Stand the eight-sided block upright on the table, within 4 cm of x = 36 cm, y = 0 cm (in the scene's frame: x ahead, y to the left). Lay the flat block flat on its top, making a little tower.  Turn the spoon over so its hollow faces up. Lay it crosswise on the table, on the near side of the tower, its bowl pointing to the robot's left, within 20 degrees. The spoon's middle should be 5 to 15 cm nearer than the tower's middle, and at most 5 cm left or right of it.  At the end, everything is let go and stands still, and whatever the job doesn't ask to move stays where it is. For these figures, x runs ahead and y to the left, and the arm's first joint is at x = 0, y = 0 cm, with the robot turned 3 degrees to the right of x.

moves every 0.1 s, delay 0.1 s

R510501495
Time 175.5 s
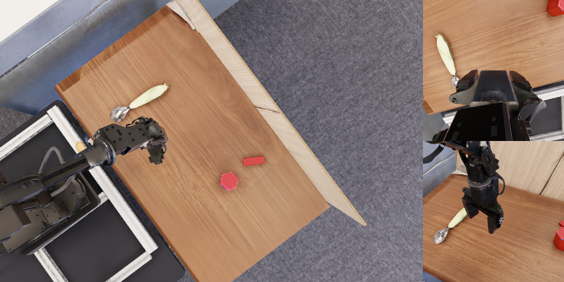C587 R468743265503600499467502594056

R522501491
R538504480501504501500
R552504473501506501500
R557505469501507502500
R558506466501507502500
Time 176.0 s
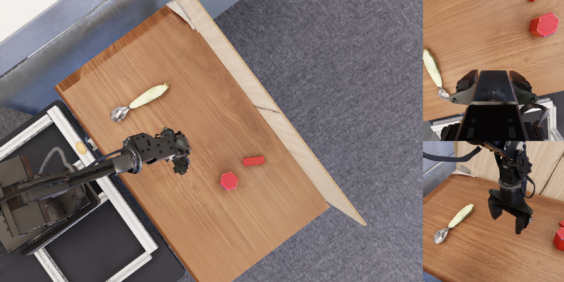C587 R483745258503600499464502593056

R552505468501507502500
R545504472501507502500
R531503479501506502500
R520501486501505501500
R510500493501503501500
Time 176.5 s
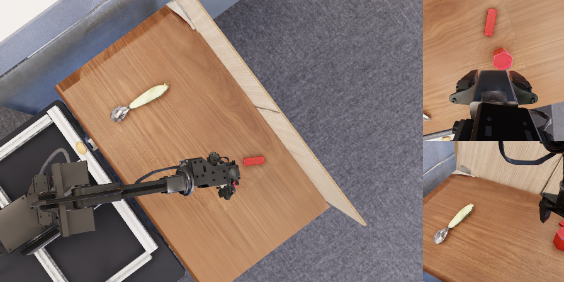C587 R503747246501600498469502595056

R505498497
R502497499
R502497499
R502497499
R502497499
R502498499
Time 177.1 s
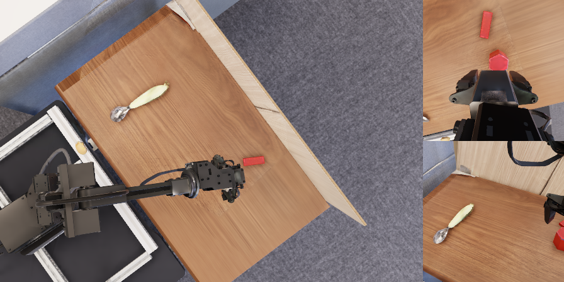C587 R504747245500600498469502595056

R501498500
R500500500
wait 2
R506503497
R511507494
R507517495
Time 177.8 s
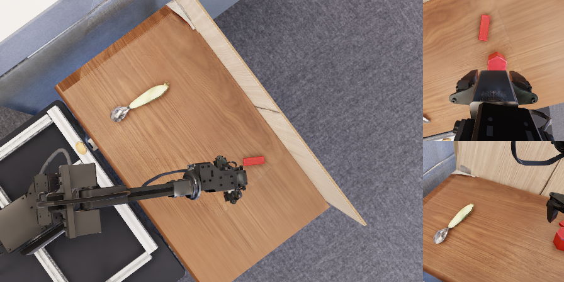C587 R506747245501600499471501596056

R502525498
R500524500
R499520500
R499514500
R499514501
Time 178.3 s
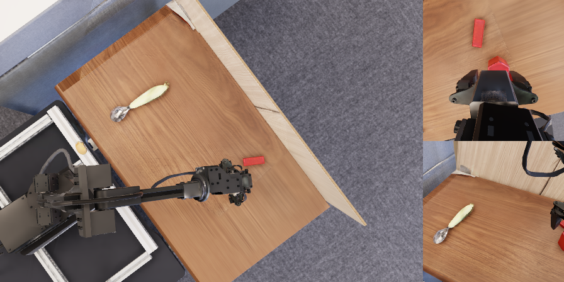C587 R509754243501600499471501596056

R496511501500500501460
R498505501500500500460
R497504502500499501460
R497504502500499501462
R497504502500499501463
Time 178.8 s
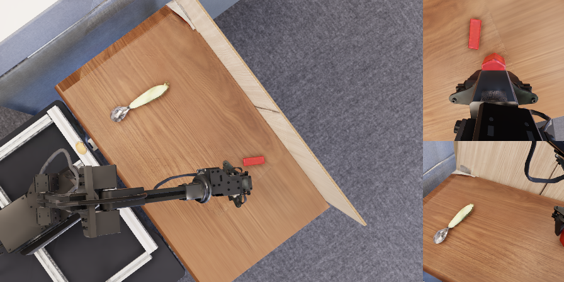C587 R509756243501600499472501596038

R498504502500499501463
R497503502
R497503502
R498502501
R499502501
R499502501
R498502501
R499502501
hold
R499491501500501500490
R499479502500502500490
R496472515500503500490
R495466527500504498490
R495468542500504496490
R491477552500503497490
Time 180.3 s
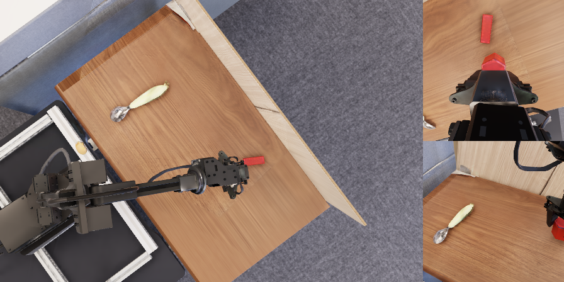C587 R505751249498600499477501597038

R489487556500502497490
R489491556501502497490
R489494553501502497490
R491497549501502497490
R493501543501502498490
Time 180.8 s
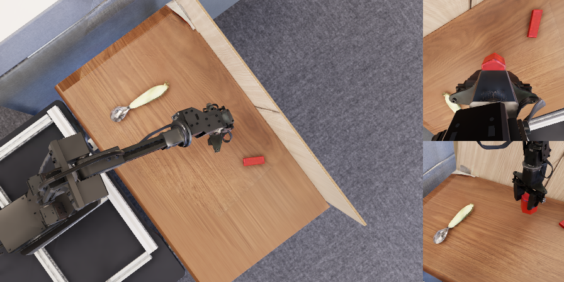C587 R498749273498600498484502599038

R494504539501502498490
R497507530
R499509524501501497490
R503509515501502497490
R504509508
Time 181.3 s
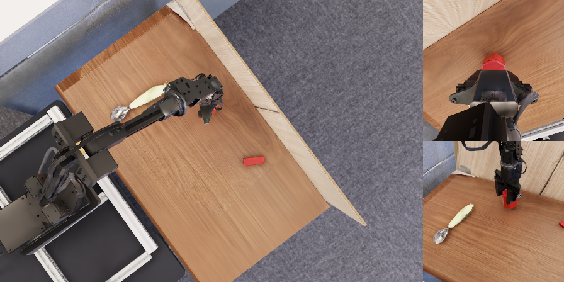C587 R494755287497600497487503599038

R507502504502501497490
R508502503502501497490
R507502504502501497490
R508501504502501497490
R507501504502501497517
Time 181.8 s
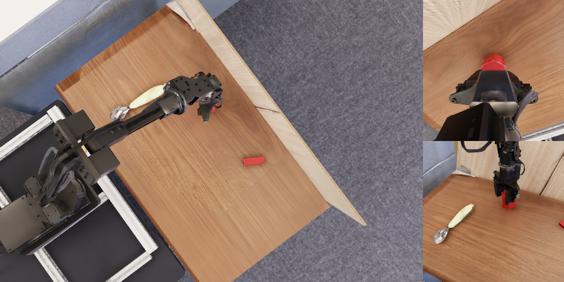C587 R494756288497600497487503599038

R506501503502501497517
R506502503501501498514
R506496502
R505494502
R503496501
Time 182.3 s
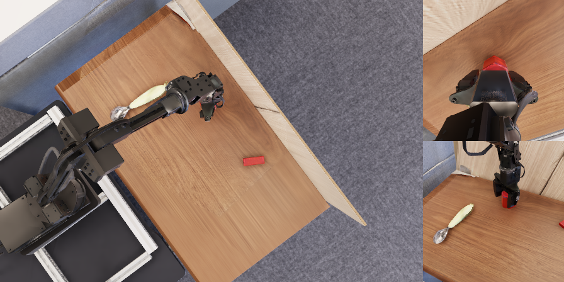C587 R495759289499600498488502599053

R502497500
R502497500
hold
hold
hold
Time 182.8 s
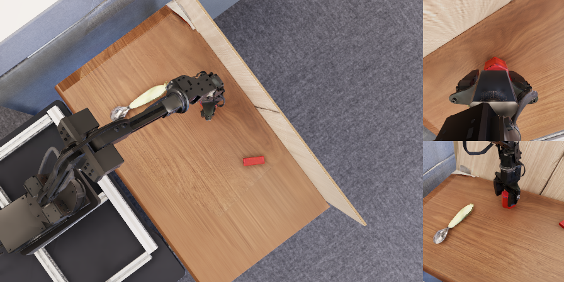C587 R495758289499600499488501599053

hold
R500488500
R500475500
R506468493
R513468486
R526482469501500498490
R538496452501501499490
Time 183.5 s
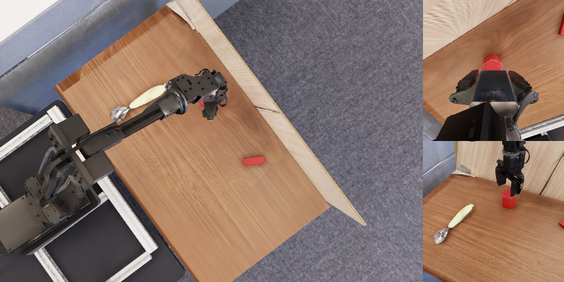C587 R498748287499600498487502599051

R543509442500503500494
R544516439500503500500
R537522445499503501500
R533523450499503502500
R523518465
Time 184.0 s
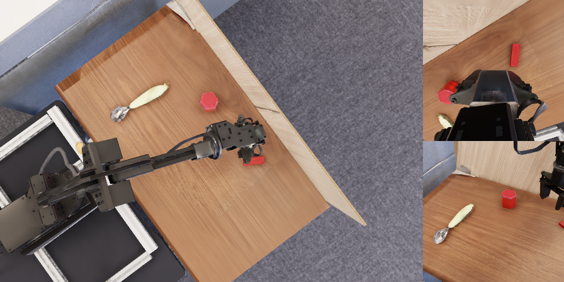C587 R517751264501600500487500599044

R513513476
R505507488
R501503494
R500502497
R500502498
